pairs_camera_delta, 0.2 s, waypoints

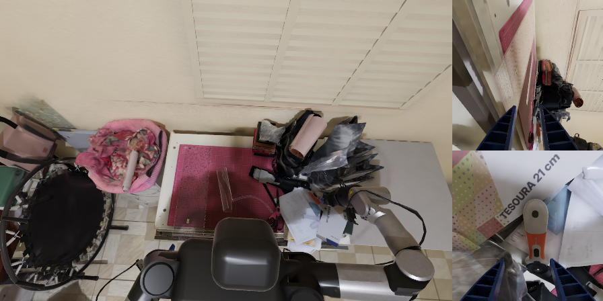R 478 222 1086, -9 24 97, -91 37 -18, 52. L -241 444 1029, 37 -78 51, 6 -53 -84, 27. Camera 1173, 1 -42 -91

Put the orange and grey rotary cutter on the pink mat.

R: position x=-14 y=+3 z=+17 rotation rx=-1.9 ry=-0.2 rz=-2.5 grip=-1 | L: position x=+0 y=+0 z=+0 grip=+1
